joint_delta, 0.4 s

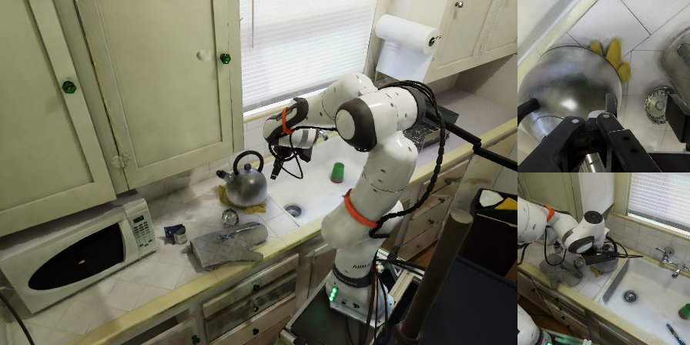R joints -23 -12 0 -148 21 146 -69, 446 -161 234, 24 10 -97, -48 88 -2, 47. Camera -250 738 1105, 52 -60 -61, -76 -66 0

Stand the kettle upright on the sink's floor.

R503558420667543301221499
